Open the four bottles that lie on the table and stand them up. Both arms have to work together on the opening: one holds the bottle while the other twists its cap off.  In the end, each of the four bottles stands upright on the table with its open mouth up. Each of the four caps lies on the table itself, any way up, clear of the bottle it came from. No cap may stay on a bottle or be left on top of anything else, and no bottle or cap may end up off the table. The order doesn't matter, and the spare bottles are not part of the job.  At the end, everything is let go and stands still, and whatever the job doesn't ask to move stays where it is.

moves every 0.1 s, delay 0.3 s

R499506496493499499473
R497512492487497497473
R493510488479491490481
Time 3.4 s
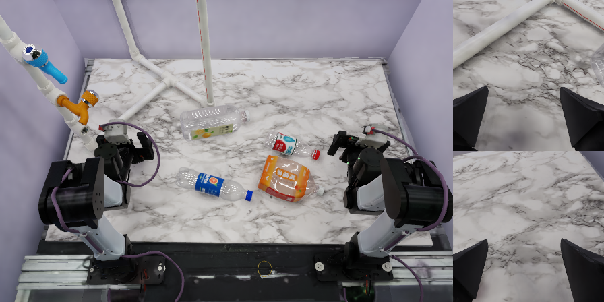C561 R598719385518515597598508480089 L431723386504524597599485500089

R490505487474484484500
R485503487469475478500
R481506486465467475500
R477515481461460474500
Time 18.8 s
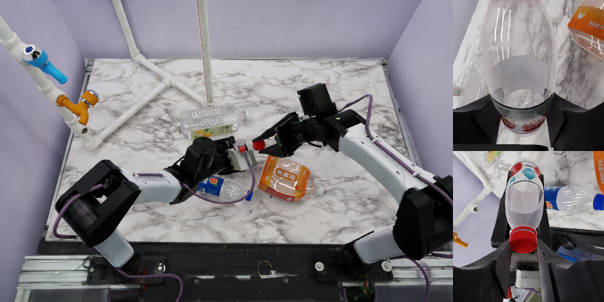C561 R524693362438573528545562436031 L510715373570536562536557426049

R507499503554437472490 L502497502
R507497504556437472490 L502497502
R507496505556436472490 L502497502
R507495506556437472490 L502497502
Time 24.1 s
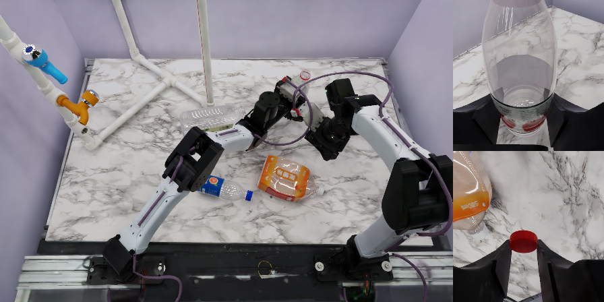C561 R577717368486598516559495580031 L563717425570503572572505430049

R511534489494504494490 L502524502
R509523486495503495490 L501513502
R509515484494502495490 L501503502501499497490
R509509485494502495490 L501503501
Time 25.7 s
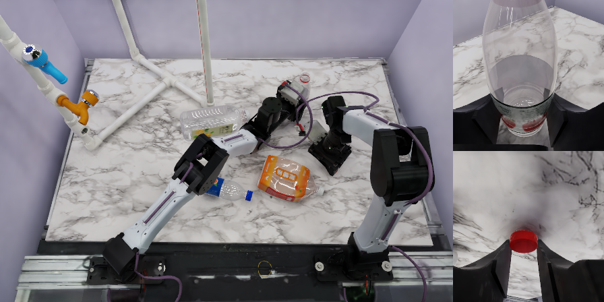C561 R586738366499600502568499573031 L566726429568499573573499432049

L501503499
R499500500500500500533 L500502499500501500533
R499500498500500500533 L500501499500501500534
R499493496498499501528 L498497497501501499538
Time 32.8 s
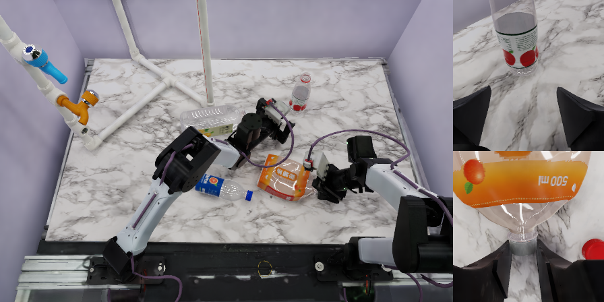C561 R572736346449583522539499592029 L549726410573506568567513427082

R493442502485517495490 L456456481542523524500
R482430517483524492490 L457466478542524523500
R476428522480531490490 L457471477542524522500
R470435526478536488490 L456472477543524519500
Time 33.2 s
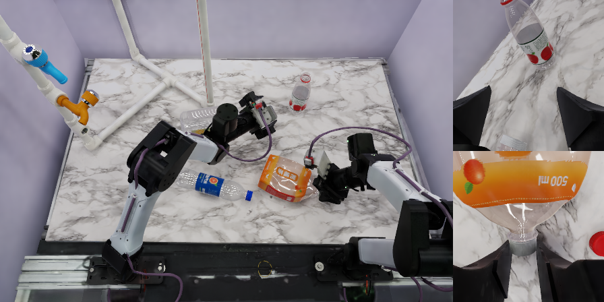C561 R571728345452586518544506589029 L533710406584504554543555428082

R469442527477540486490 L455474477543524517500
R467451531480543485490 L457478479538521513500
R466456535484545484490 L461484481533517511500
R462469539489545485490 L473490486521512507500
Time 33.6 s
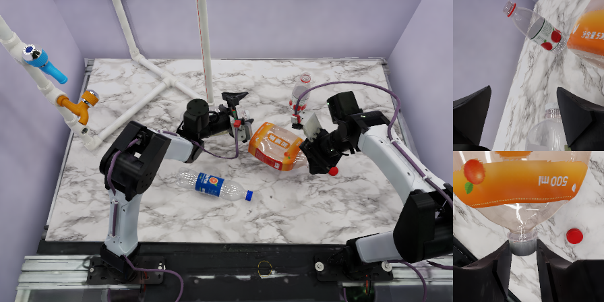C561 R561708357461591517562512578029 L519704402592505540520581445082

R460478542494544486490 L483495491512507504500
R467489535498533489490 L493497494505505502500
R474495527500523493490 L496499496501502501500
R492496512501514495490 L497500498
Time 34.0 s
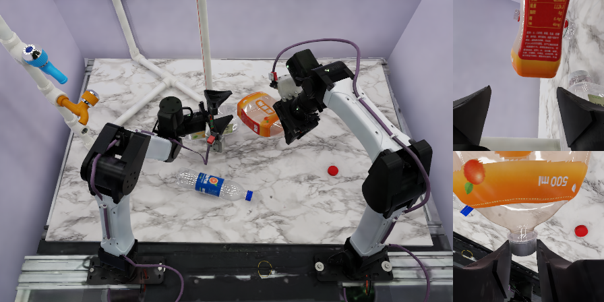C561 R544696372478596516586512550029 L506699399595504529505595470082

R502493505501509496490 L496500499
R508491500501505496490 L497500499
R507491501502503497490 L497500499
R506492502502502497490 L497500499
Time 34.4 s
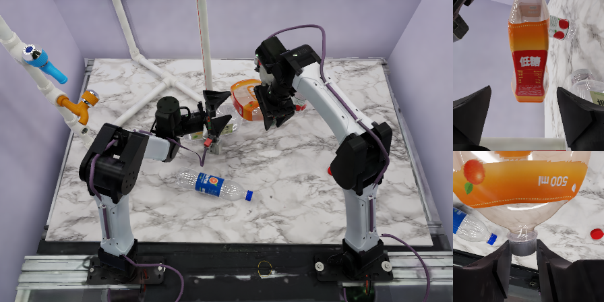C561 R533697381486597518595508531029 L506699398596504527504597474082

R506494502502501498490 L497501499
R505494502 L498504500
R503496502 L500505500497501501500
R502497501 L501505500
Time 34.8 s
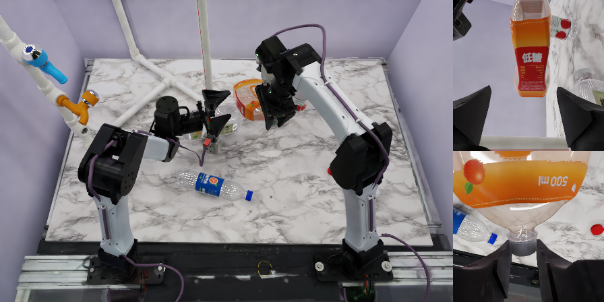C561 R534696381488598518596506528029 L505698398596503527504597475082

R501498501 L501504500
hold
hold
hold
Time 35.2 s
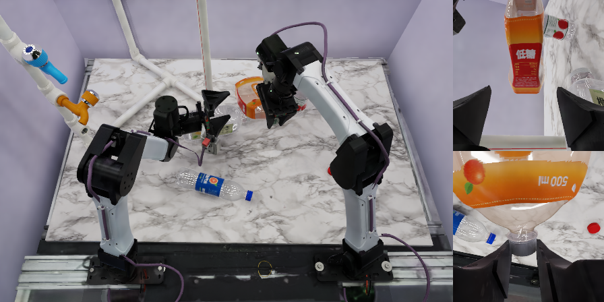C561 R535695381490597520596505527029 L505698398596504527503596473082

hold
L506500505500498500500
L512500509
L525501514500497500500
L536502519499497500500
L547508519498497500500
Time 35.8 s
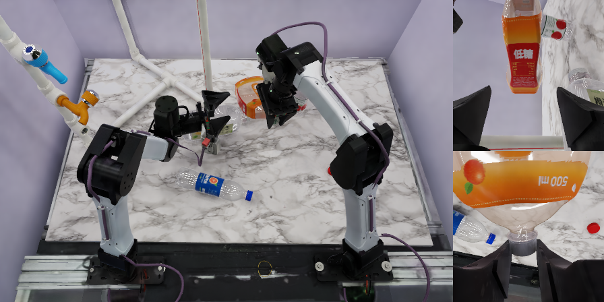C561 R535694381490597520596505527029 L505699398596505526503596472082

L549513517497497501500
L545512516497497501500
L541510516497497500500
L531507513498498500500
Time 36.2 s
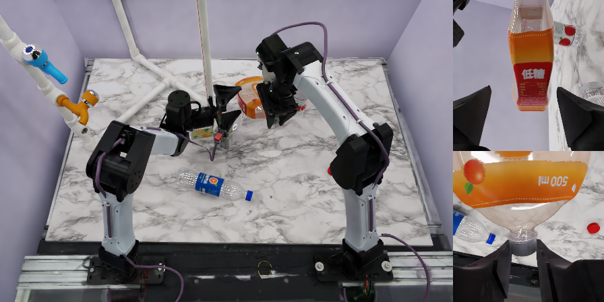C561 R535694381490597520596505527029 L515697401597504526503597475082

L524507510498498500500
L514508506497498500500
L509507504498498500500
L507506503
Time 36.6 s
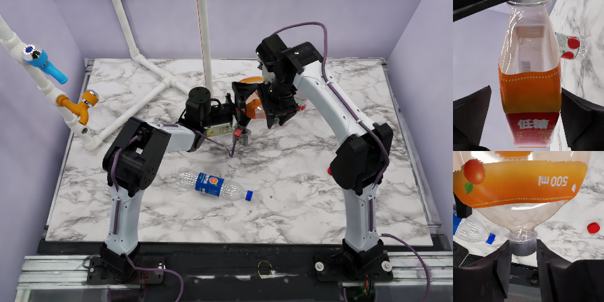C561 R535695381490598520596504527029 L527698404597504525503597475082

L507506503
L507506503498498500460
L507506503498498500460
L506506502498499500460
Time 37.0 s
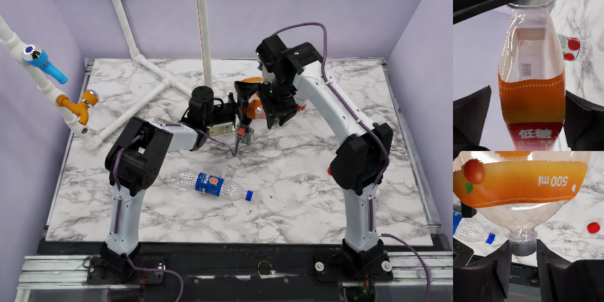C561 R535695381490598519596504527029 L528698405597504526503597474082

L505498501501500498460
R500499498 L503497501501500498460
R499498498 L502497500501500499460
R499498498499500500531 L501497500501500499460
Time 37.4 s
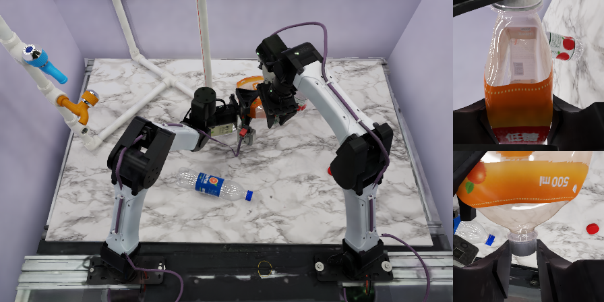C561 R535695381490597520596504527029 L529700406596506526502596472043

R498499498499500501531 L500497500501500499460
R499499497499500500529 L500497500
R501499497 L499497500
R504493494498501498500 L498498501
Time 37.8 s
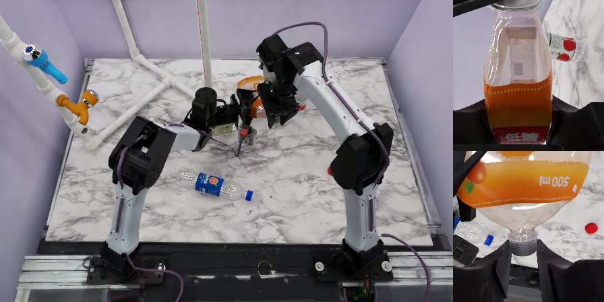C561 R536695381490597520596504527043 L530700406596505527502596472041

R506487492498502497500 L498499501
R506470493503508498500 L499499499496500499490
R504457496510514498500 L499500498492500497490
R501441490522525503500 L503497487477502491490
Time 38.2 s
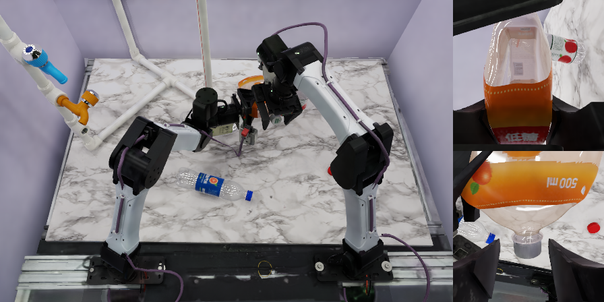C561 R536694381490598519596505527059 L530700405596504527503596472041

R499428482534533508500 L507494475464505486490
R501436477534531511500 L511493463453507483490
R502448484533527514500 L514493451447510482490
R504482503521519508500 L512493454458510486490
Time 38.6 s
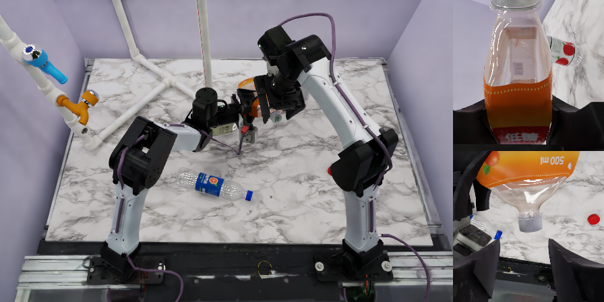C561 R535681376492595532599504515059 L530700405596503526509591458041

R503513515509512501500 L508489462471508490490
R499521521503508497500 L502488476485506494490
R498517519502505497500 L499489484492504496490
R498508517503505498500 L498490487497503498490
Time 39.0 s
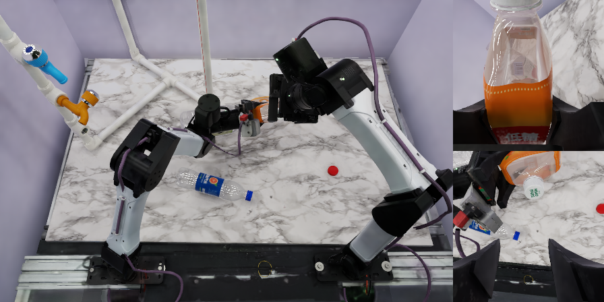C561 R536667367487583554599514502059 L535702396598500521516566426041

R500506515503505498500 L497491489499502499490
R501507514503505498500 L497492489
R501507514503505497500 L497492489
R501507512502504498500 L498491491
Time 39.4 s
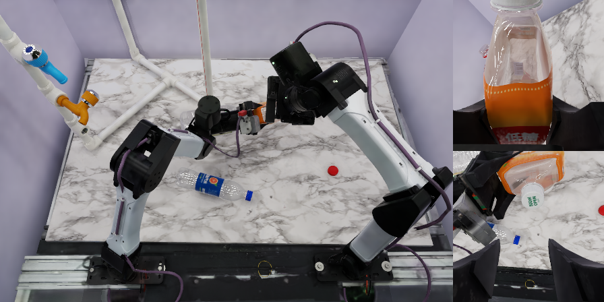C561 R536670368488583554599514500059 L535701393598498519517558420041

R500506508501503498500 L500492494
R501503504 L500497497
L501503498
L500505500
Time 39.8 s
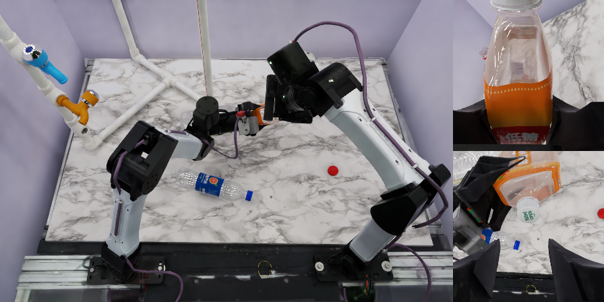C561 R535672371492582556599512497059 L535698391598497518517558420041

L500504501
L500503501
L500503501
L500503501
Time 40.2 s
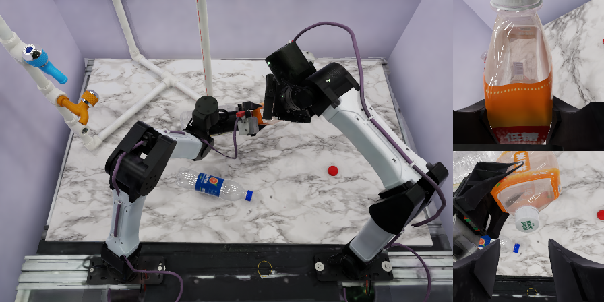C561 R535672372493582557599511496059 L535698391598497517516558420041

L500503501
L500503501
L500503501
R499503505501498501500 L500503501
R497506511502497503500 L500503501
R498511515502497503500 L500503501
R498512517502497503500 L500503501
R497509514502497503500 L500503501
R496508509501498502500 L500503501
R495504506501497502500 L500503501
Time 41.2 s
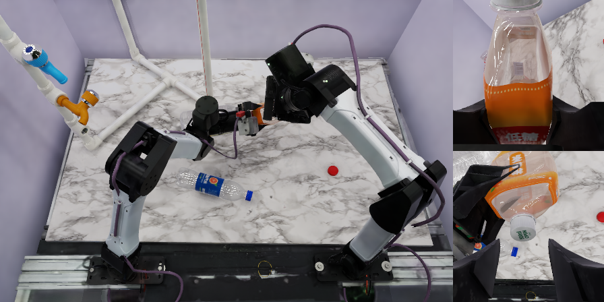C561 R537676374494582556599511495059 L535698391598497517516558420041

R495501504500497502500 L500503501
R495499503500497502500 L500502501
R496499502500498502500 L500503501
R496499502500498502500 L500502501
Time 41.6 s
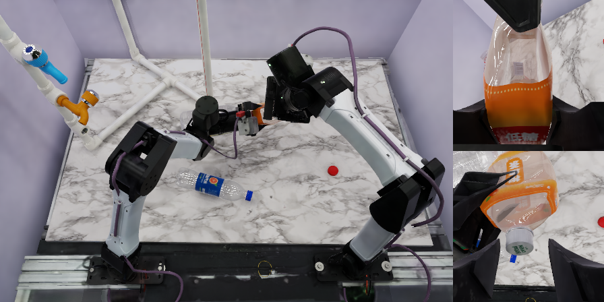C561 R537679376494582557599511495059 L535698391598497517516558420041

R496499502500497502500 L500502501
R496499502500498502500 L500502501
R497499501
R497500501
R498500500
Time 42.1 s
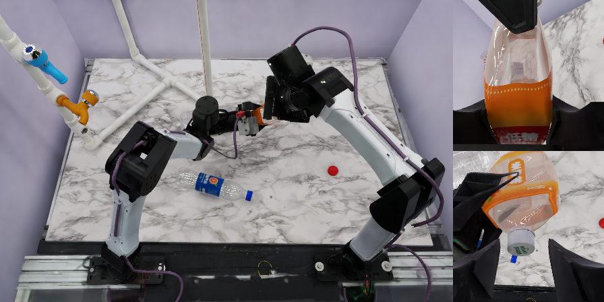C561 R536679377492582557599512497059 L535698391598497517516558420041

hold
hold
hold
R501500500500497498460
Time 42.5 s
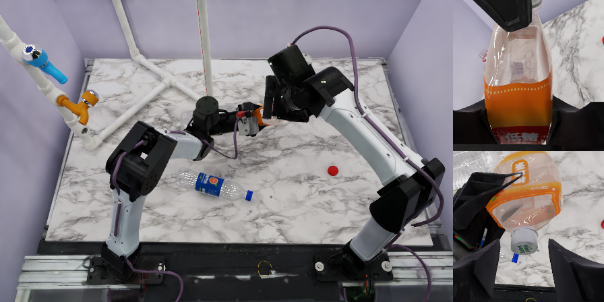C561 R536679377491582557599513497059 L535699391598497517516557420041

R503500500501494495460
R505500501503477483460
R506499501505461471472
R506497502507445459472
R507495503509436451472 L501497498
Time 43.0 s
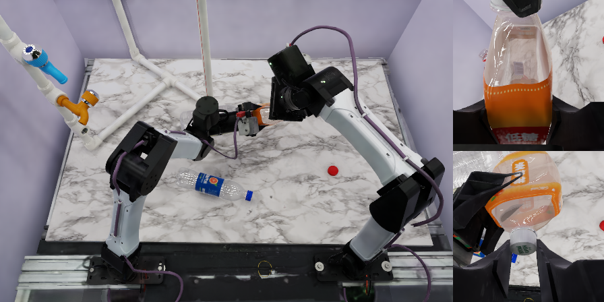C561 R536679377490582557599511502029 L535699391598497518516557420041

R506492503510432448490 L501496498
R504491503511430446490 L501496497
R502491503511429446490 L501496497
R501490503512429447490 L501496497
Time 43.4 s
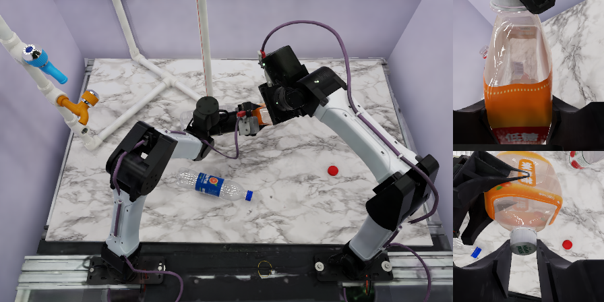C561 R536680378489582556583477551029 L534699392598498519517557420041

R499492502512430448490 L501498497
R498492501511431450490 L501497497
R498491498510439457490 L501495497
R498492498509446463490 L501494498502502498490
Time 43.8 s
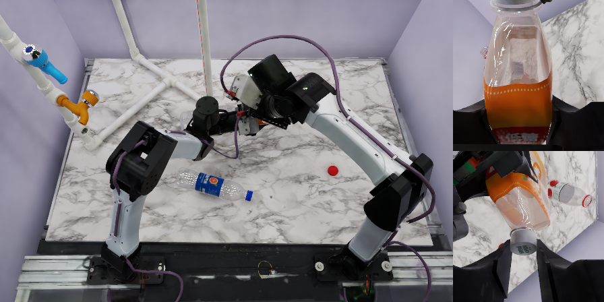C561 R537679378490583555526448582029 L534699392598498519517557420041

R500494496507462473490 L501494499
R502494495505475481490 L501494500
R503490492503487489490 L501494500
R505488489502495494490 L500496501
